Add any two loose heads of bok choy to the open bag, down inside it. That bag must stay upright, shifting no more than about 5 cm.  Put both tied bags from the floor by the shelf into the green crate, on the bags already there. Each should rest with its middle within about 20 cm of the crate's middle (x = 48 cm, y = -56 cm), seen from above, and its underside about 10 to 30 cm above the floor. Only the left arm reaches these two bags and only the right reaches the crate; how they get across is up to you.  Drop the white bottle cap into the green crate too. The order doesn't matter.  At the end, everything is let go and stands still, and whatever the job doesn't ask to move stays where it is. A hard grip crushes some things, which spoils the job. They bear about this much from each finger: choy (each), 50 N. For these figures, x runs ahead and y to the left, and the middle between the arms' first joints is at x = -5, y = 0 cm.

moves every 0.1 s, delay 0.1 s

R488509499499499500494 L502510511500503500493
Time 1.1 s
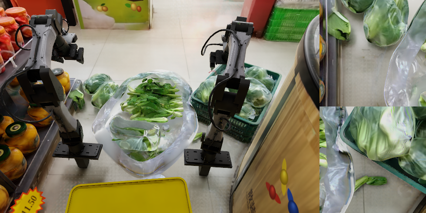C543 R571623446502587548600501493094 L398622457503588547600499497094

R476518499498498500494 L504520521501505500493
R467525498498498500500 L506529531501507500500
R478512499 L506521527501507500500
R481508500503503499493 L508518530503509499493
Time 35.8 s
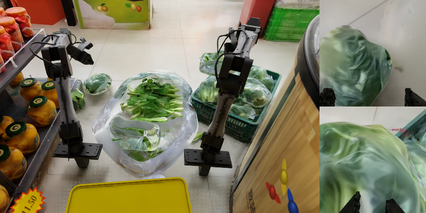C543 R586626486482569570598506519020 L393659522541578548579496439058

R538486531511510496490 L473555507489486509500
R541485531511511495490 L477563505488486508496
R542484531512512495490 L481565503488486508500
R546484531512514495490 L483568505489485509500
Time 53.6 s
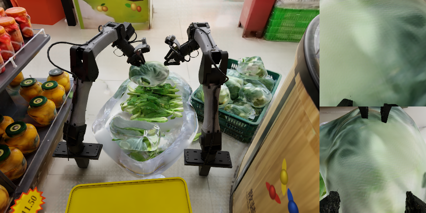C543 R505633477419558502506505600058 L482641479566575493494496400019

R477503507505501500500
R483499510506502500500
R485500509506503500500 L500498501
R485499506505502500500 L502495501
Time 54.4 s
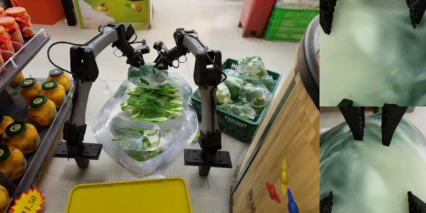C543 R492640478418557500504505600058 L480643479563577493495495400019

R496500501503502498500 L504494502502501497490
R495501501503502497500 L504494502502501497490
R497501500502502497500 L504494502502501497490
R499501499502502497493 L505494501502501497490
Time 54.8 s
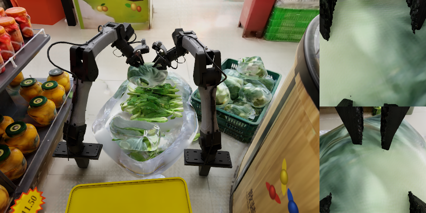C543 R489640479417556502504504600058 L480643479563577493496495400019

R502500499502502497493 L505494501502501497490
R503500499501502496489 L504494501502501497490
R504499497501502496493 L504494501502501497490
R504499497501502496500 L504495501502501497490
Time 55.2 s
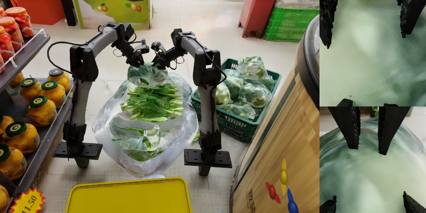C543 R488641480417555503505502600046 L480642479564577493496495400019

R504500497500502496500 L503495502
R503501498500501497500 L502496502
R502502498 L500497501
R501502497499500499493 L499498501
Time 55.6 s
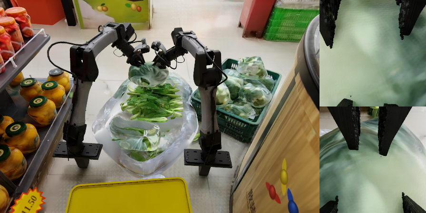C543 R489640480418557505506501600046 L481642479565575493495496400019

R501502497499500499493 L499498501
R501503498499500499487 L499498501
R502503499499500499487
R502503500499500499487
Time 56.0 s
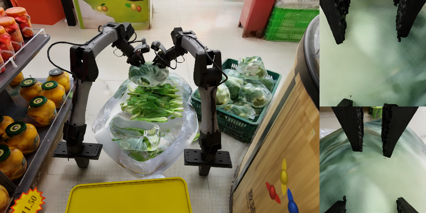C543 R489640479418557505506500600029 L481641480566575494494496400019

R502503500498500499487
R502503500498500500487
R502503500498500500487
R502502500498500500488
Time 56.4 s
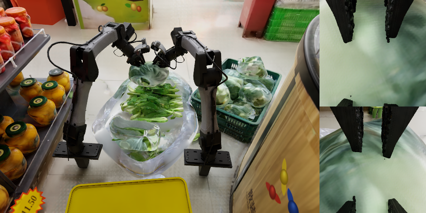C543 R489640479418558505506500600022 L481642479566575493494497400020

R502502500498500500488
R502502500498500500489
R502502499498500500493
R502502500498500500493
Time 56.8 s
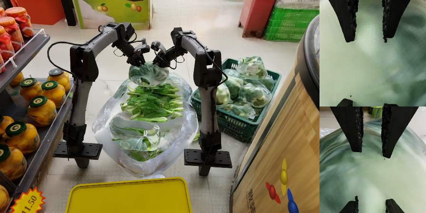C543 R489640479418558505506500600019 L481642479566575493494497400020

R502502500498500500493
R502502500
R502502500
R502502500
R502502500
R502502500
R502502500
R502502500
R502492500 L500499499500499501535
R502482500 L500499499500499501535
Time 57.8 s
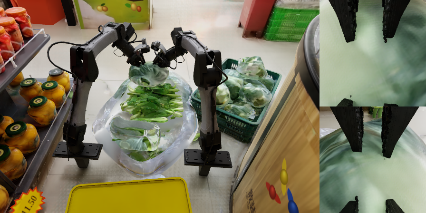C543 R489640479419558505506501600019 L482641479566574493494497400025

R510477502500505501490 L484496502500499502523
R513454507508508509490 L462520503494497511500
R514432511517511516490 L450543507487496517500
R508427512519508519490 L456559506484496520500
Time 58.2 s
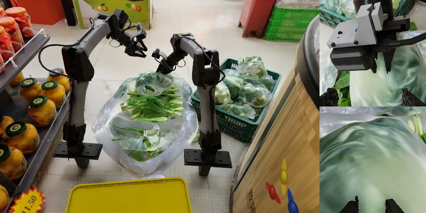C543 R496652476431572498515517597019 L481621479578562503493513401053

R499422513522504520490 L470561500484498520500
R487422514524499521490 L482565497483499520500
R482427512523497521490 L487565495483499519500
R482429511522497520490 L487564497483499519500
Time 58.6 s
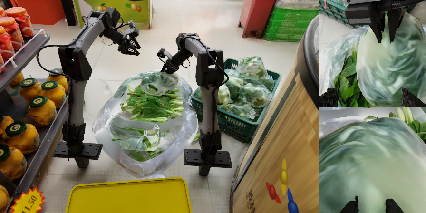C543 R502651477432573504524517596019 L474620481578562505496513401053

R482429510522496520490 L488564497483499519500
R482431509522496520490 L488561498484498519500
R484436508520496519490 L486557500486498518500
R496443509517501517490 L475558506489496520500
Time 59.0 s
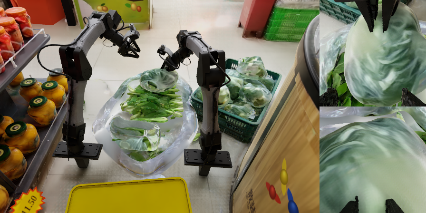C543 R501643477429569511524510597019 L474627480574567499494505400053

R509454510513506514490 L464551509493495521500
R520464512510511512490 L456546511497494522500
R528473512508514510490 L456550510498492524500
R531477513508515509490 L459555507499490525500
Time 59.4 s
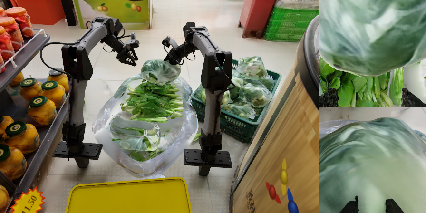C543 R506633477427564522533506594019 L468637481566575496495499400053

R526479514509514508490 L466547506502491523500
R529479516511515507490 L471536507508488522506
R533478517512517506490 L476530508512486522506
R527479518512514505490 L481523508512486519500
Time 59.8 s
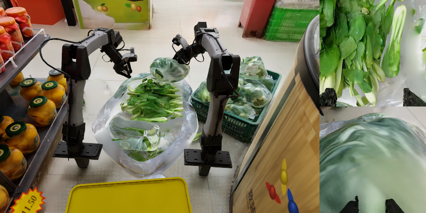C543 R519630476431563536552509585019 L459657478549587495503493400058

R530479519513515504490 L484526509512485520500
R532480519514516504490 L483531512512483521500
R528482518513514503490 L482528511511483519500
R534481519514516502490 L482529512511482520507
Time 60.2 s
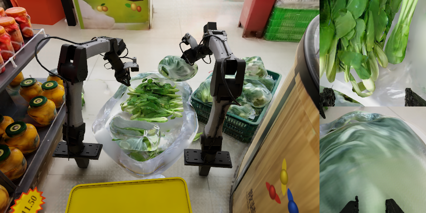C543 R528629475437562547565509575019 L458667475536593501510497401058

R537479520515517502490 L482529514513481521507
R533481520515514501490 L482524513513482519500
R535480520515515500490 L483526514512482519500
R535479522516515500490 L483527516512481519500
